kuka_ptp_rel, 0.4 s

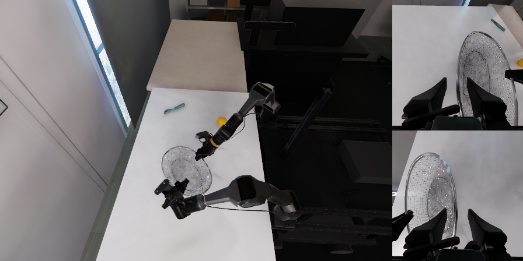R joints 51 124 -90 -27 36 115, 396 51 60, 50 13 -85, -62 -64 -46, 47. L joints 8 135 -102 -51 62 65, 510 236 62, 27 -64 -72, -60 -70 39, 45. Camera 371 617 1001, 5 -62 -78, -100 -9 0

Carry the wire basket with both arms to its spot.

R: PTP_REL {A1 0.00, A2 0.08, A3 -0.09, A4 0.02, A5 0.00, A6 -0.03}
R: GRIP(45.1)
L: GRIP(44.8)
